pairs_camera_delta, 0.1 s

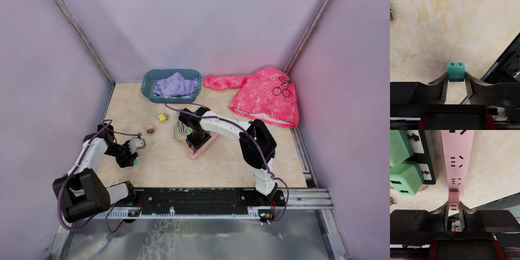R -7 92 854, 1 48 88, 72 60 -34, 27. L -320 152 846, 40 34 85, 45 74 -51, 41. Camera 856, -3 -49 -87

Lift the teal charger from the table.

R: position x=+0 y=+13 z=+27 rotation rx=-0.5 ry=+1.9 rz=-0.6 grip=-14 | L: position x=+16 y=-17 z=-13 rotation rx=+0.7 ry=+4.7 rz=-1.1 grip=-14
